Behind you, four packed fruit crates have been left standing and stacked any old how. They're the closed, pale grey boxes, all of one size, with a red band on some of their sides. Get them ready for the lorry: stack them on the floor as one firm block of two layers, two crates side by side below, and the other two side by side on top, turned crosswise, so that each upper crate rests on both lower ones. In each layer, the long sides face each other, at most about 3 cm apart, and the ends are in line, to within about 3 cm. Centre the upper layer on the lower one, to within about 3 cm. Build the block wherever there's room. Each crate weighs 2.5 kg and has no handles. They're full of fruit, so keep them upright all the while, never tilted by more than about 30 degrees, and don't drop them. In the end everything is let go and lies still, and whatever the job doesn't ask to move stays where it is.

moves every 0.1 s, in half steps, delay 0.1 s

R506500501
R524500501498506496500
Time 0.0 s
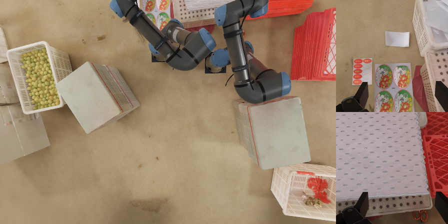C600 R570764396499589546600501502087 L437761421500588548600501499087

R555502502495512493500
R587502500493520489500
R614504497488526487500
R640504488486532485500
R662504476482536484500
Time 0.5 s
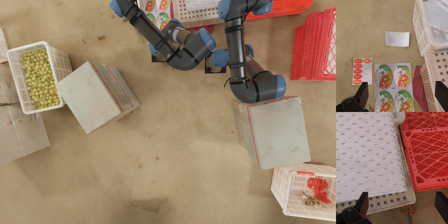C600 R589764396512591539599493486087 L437761421500588548600501499087

R682506457478538482500
R694506436474542483500
R703508413470544485500
R706508386468546487500
R704508360467546492500
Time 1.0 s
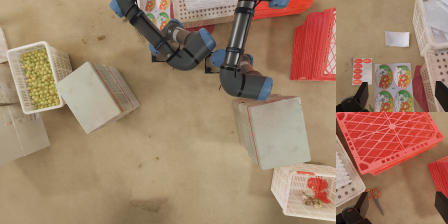C600 R632766380532594512588475459087 L437761421500588548600501499087

R694508333465546494500
R680508311464546500500
R662510292464546504500
R638510279467544508500
R615512272467542510500
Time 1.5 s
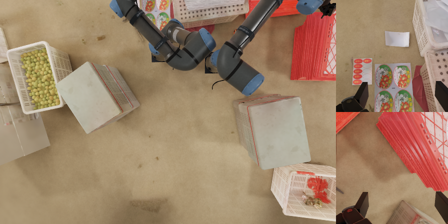C600 R672768338530592475569461439087 L437761421500588548600501499087

R591510270469540514500
R567510277474538515500
R546510287478534517500
R527510308482528516500
R513508331483524514500
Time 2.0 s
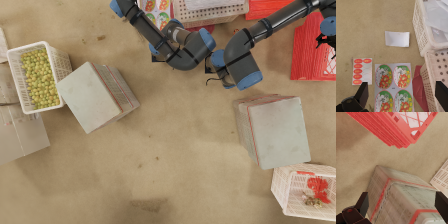C600 R686771289509587451556455430087 L437761421500588548600501499087

R505506363487520512500
R500506397491516509500
R499504438497510506500
R499502472
R499500494
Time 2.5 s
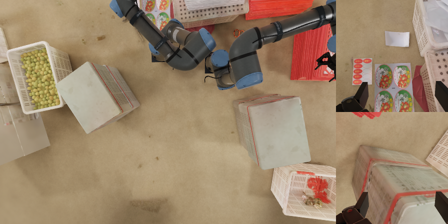C600 R687772268498584445551454427087 L437761421500588548600501499087

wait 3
R511500489498502500500
R537504456492508499500
R576512403483518496500
R605524347475526495500
R620540295471534495500
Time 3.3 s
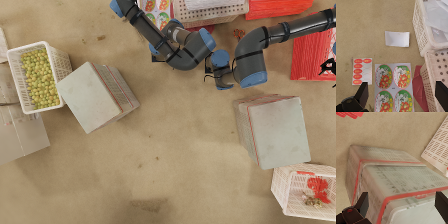C600 R697773254494579439543447427087 L437761421500588548600501499087

R614558248467538496500
R596578209463540496500
R552556305476526499500
R531566295476526501500
R511576277474528503500
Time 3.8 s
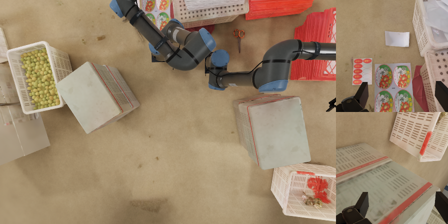C600 R716785205479565426525431432087 L437761421500588548600501499087

R507572296476524503500
R485572316480522504500
R472570328482520504500
R461584297478524504500
R467556373486514504500
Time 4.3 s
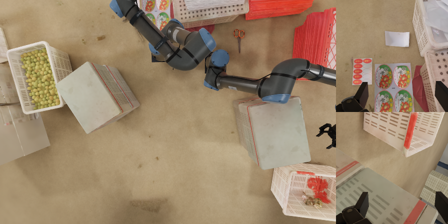C600 R713804157462549422515420442087 L437761421500588548600501499087

R484526443494506501500
R494506485
hold
hold
hold
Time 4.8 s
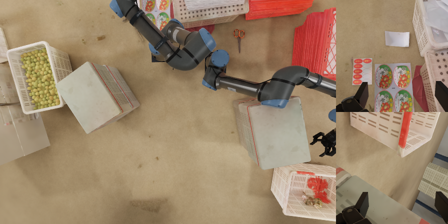C600 R711807150460547421513418444087 L437761421500588548600501499087

R488502497500500500460
R475502495500500500460
R467498492500500500460
R467492490498500500460
R467494490498500500460
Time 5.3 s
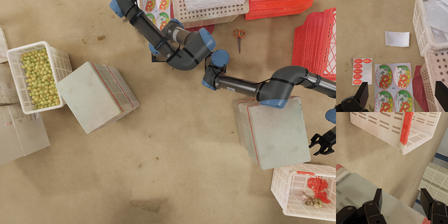C600 R706807149460547421514418444047 L437761421500588548600501499087

R465496492500500500460
R469494493500500500468
R476494501500498500484
R479496506500494498492
R482496502500496498500
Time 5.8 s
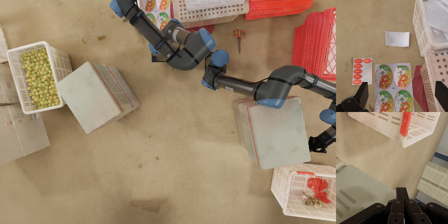C600 R700807148461547421515418444000 L437761421500588548600501499087

R485494496500500498500
R491494489500504500500
R491500489500506500500
R491502489
R491502489500504500500
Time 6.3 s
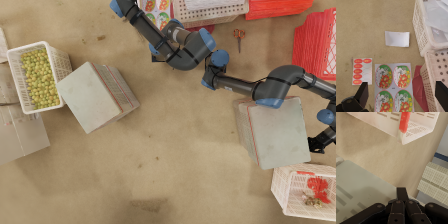C600 R697807147460547421513418444000 L437761421500588548600501499087

R488502487500504500500
R487500487500506500500
R484502486500508500500
R480502482500508500500
R480502482500508500500
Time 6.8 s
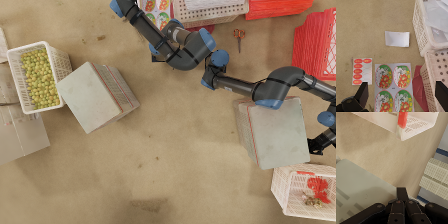C600 R695806144457547423511418444000 L437761421500588548600501499087

R480502482500506500500
R480502482500508502500
R478502482502508502500
R476504483502508502500
R467500474500512500500
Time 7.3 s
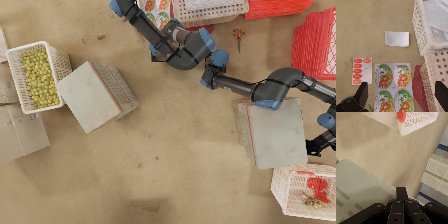C600 R691806141453547426508418443000 L437761421500588548600501499087

R478504482500508500500
R471504477500510500500
R465504474500512500500
R476502485500508500500
R465502476500512500500
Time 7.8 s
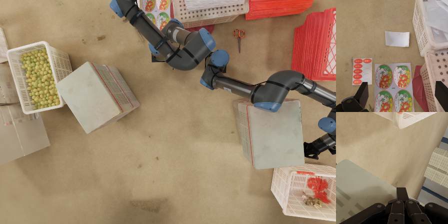C600 R687806138449547428505418443000 L437761421500588548600501499087

R476504483500508500500
R476504483500508500500
R476504485500508500500
R476502485500508502500
R463504478500512502500
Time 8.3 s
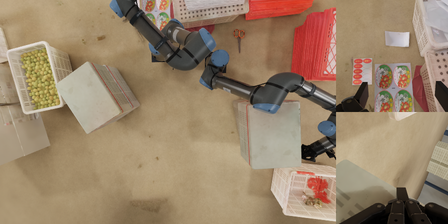C600 R684806136446547430503418443000 L437761421500588548600501499087

R459504474500512500500
R474504487502508500500
R476502487502508500500
R474500485500508500500
R476502487500508500500
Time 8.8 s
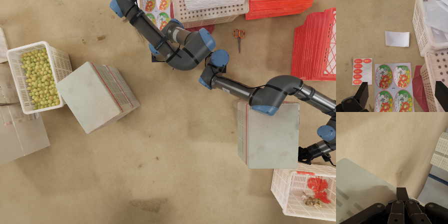C600 R678806132441547434498418443000 L437761421500588548600501499087

R476502487500508500500
R474502487500508500500
R477502489500508500500
R475502489500508502500
R475502489502508500500
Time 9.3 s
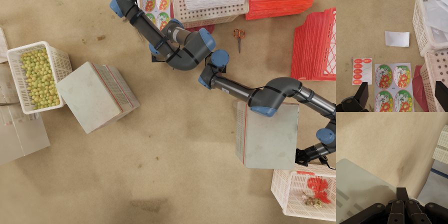C600 R673806130437547438495418443000 L437761421500588548600501499087

R475504489500508500500
R474502487500508500500
R475500489500508502500
R468502487500510502500
R460500482500512500500
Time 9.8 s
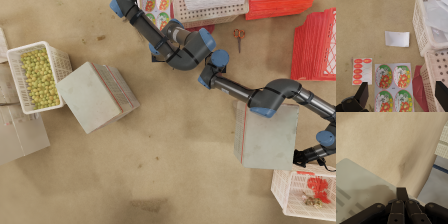C600 R668806128434547441493418443000 L437761421500588548600501499087

R475504489500508500500
R475502491502508500500
R475502491500508500500
R475502491502508500500
R475502491500508500500
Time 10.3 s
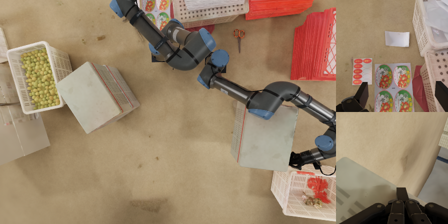C600 R664806126431547445489418444000 L437761421500588548600501499087

R473502491500508500500
R500500500500500500500
R500500500
hold
hold
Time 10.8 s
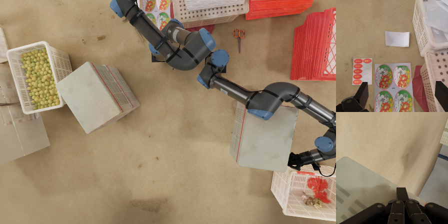C600 R663805125431547446488418444000 L437761421500588548600501499087

hold
hold
R500502500500498500500
R498500500
R496500500500494500500
R496492500
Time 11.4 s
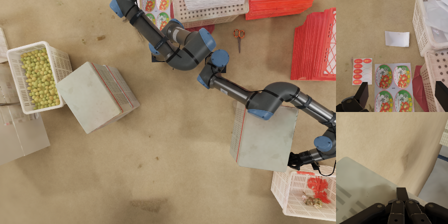C600 R663806125431547445489418444000 L437761421500588548600501499087

R492496501500494500500
R490496499500496500500
R488498499500494500500
R488498499
R488498499500494500500
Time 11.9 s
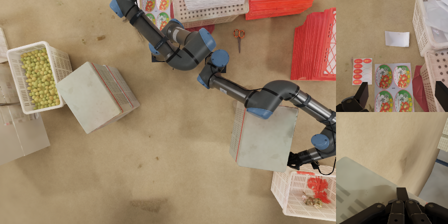C600 R661805125434547442491418444000 L437761421500588548600501499087

R488498497
R486498498500494502500
R486500498
R486500500
R488500499
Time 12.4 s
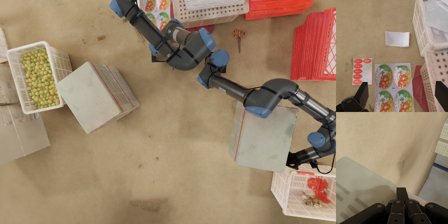C600 R660805125435547440494418443000 L437761421500588548600501499087

R486500498
R484500498
R484500498
R484500498
R486500498
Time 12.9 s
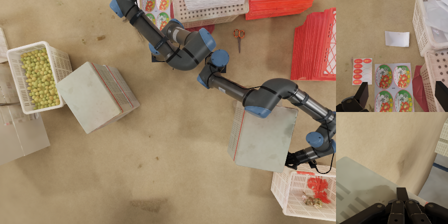C600 R658805125435547440494418443000 L437761421500588548600501499087

R484500498
R486500498
R486500498
R486500498
R484500498
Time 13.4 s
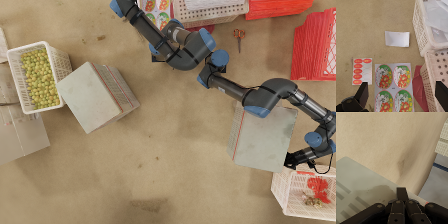C600 R656805125435547440494418443000 L437761421500588548600501499087

R484500500
R486498500
R502486496
R519474494
R537460490500498500540
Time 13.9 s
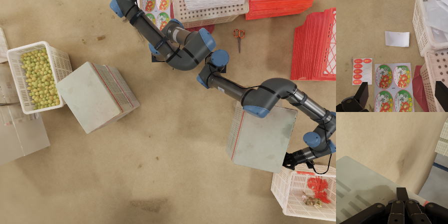C600 R656802124435547440493418443000 L437761421500588548600501499087

R547460493502498500540
R534474494502498500540
R516490498500500500540
R500506502500500500540
R500502500500500500540
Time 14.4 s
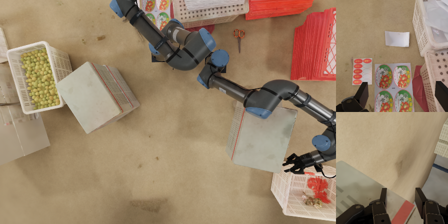C600 R662797123436547440494418443052 L437761421500588548600501499087

R500502500500500500535
R500500500500500500522
R500502500500500500508
hold
hold
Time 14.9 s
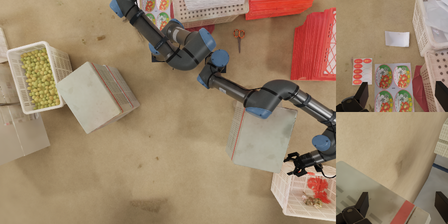C600 R662797123436547440494418443087 L437761421500588548600501499087

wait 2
L504498502
L516490502500502500500
L535480506498504498500
L553468508496508498500
L571458508496510496500
L589448506496512496500
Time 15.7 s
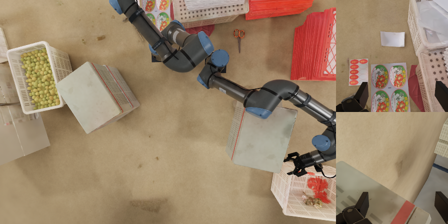C600 R662797123436547440493418443087 L445757422503588547600500495087

L605440502494512497500
L618434497494514499500
L629430487494516499500
L638424476494516499500
L645422465494518499500
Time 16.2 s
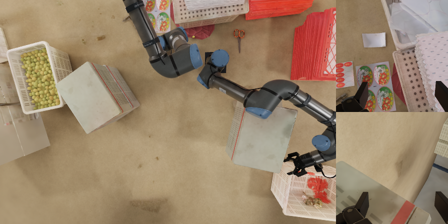C600 R662797123436547440493418443087 L472742420509590542599497484087

L648418453494518501500
L650418441496518500500
L647418427496518500500
L641420416498518500500
L632420405498518500500
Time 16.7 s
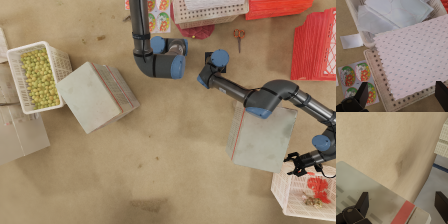C600 R662797123436547440493418443087 L505723406515592537595496470087

L623424395500518500500
L610428389500518498500
L598432386502518498500
L584436388502516498500
L570442389502514498500
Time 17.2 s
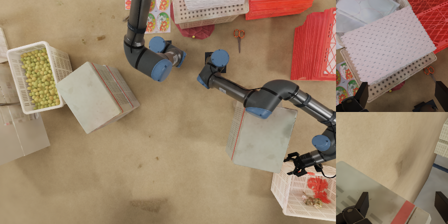C600 R662797123436547440493418443087 L530707382521591535590496457087

L557450397502512498500
L546456404502512498500
L535464418502510498500
L527470433502508498500
L518478450
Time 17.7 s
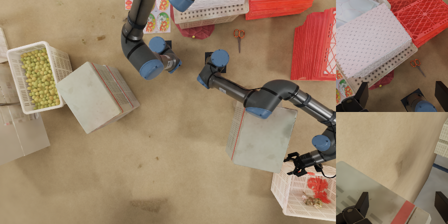C600 R662797123436547440493418443087 L540698361526590534586495450087

L511486471500504500500
L505494487
hold
hold
hold
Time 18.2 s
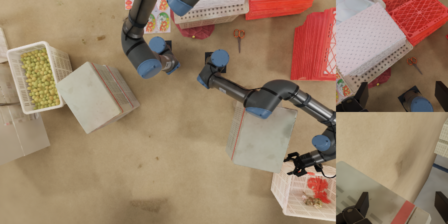C600 R662797123436547440493418443087 L541696357526590534585495448087

hold
L506500497
L523504489502502498500
L550508478502506498500
L580514461502510496500
L608520441501514494500
L627524413503516492500
L640534386503518490500
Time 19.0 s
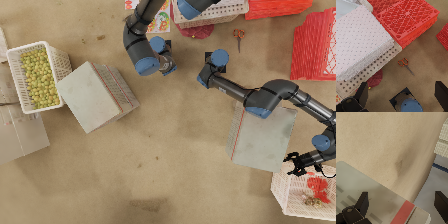C600 R662797123436547440493418443087 L560699347533589533581492442087

L646540351503518490500
L646548314500520486500
L636554275500522486500
L616560243498524484500
L589566218496524484500
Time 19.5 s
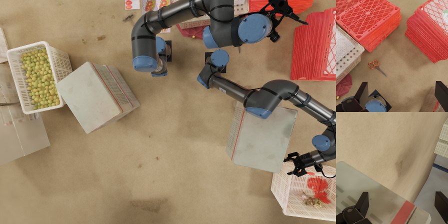C600 R662797123436547440493418443087 L591709304547584527569484429087

L559570201494524485500
L526548306495516491500
L506548302495516491500
L484552286493516489500
L482546305493514491500
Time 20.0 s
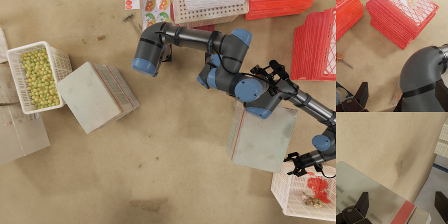C600 R662797123436547440493418443087 L597721250558580515555474421087

L468546322493512493500
L454546322493512493500
L430558270491518489500
L429548317491514491500
L440540364493510495500
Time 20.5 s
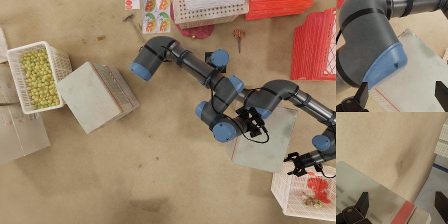C600 R662797123436547440493418443087 L586732207565576503544466417087

L460526416496506496500
L482512464
L495502493
hold
hold
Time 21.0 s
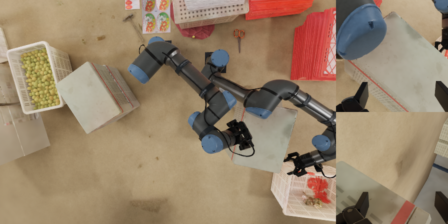C600 R662798123436547440493418443087 L581735197566575500542463417087

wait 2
R502494504498500498500
R508474517493504491500
R518442538486506481500
R527406561479510470500
R531382579473514461500
R529368595471518453500
R524356606470520447500
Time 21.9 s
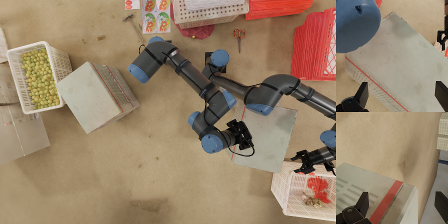C600 R667779136441551437470414458087 L581735197566575500542463417087

R515350617470520445500
R506354620471522443500
R496358623473524443500
R487368616476524444500
R480380609478522448500
